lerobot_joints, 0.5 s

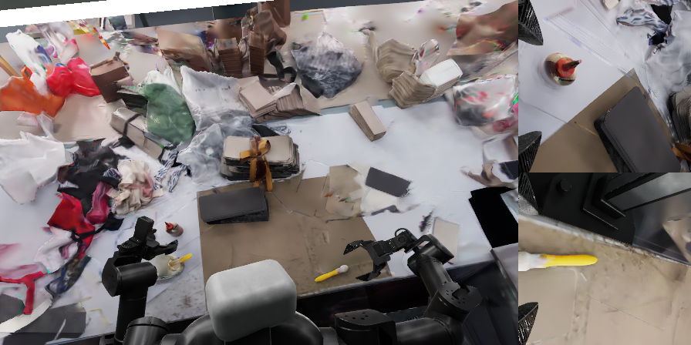R joints -24 -70 54 -60 -25 -49 78, 260 -389 72, -21 66 -72, 95 31 0, 92. L joints 11 24 13 -135 -25 74 -65, 396 332 137, 55 -28 -79, -46 -89 -1, 92. Camera 57 -19 1247, 48 -2 -88, -4 -100 0
{"right_j1.pos": -23.6, "right_j2.pos": -70.0, "right_j3.pos": 54.5, "right_j4.pos": -60.3, "right_j5.pos": -25.2, "right_j6.pos": -49.4, "right_j7.pos": 78.4, "right_grip.pos": 100, "left_j1.pos": 11.2, "left_j2.pos": 24.4, "left_j3.pos": 13.1, "left_j4.pos": -134.7, "left_j5.pos": -25.2, "left_j6.pos": 74.0, "left_j7.pos": -65.3, "left_grip.pos": 100}

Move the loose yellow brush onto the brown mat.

{"right_j1.pos": -23.5, "right_j2.pos": -69.7, "right_j3.pos": 54.6, "right_j4.pos": -60.3, "right_j5.pos": -25.0, "right_j6.pos": -49.4, "right_j7.pos": 78.3, "right_grip.pos": 100, "left_j1.pos": 14.1, "left_j2.pos": 28.1, "left_j3.pos": 14.0, "left_j4.pos": -142.9, "left_j5.pos": -26.8, "left_j6.pos": 78.5, "left_j7.pos": -70.1, "left_grip.pos": 100}
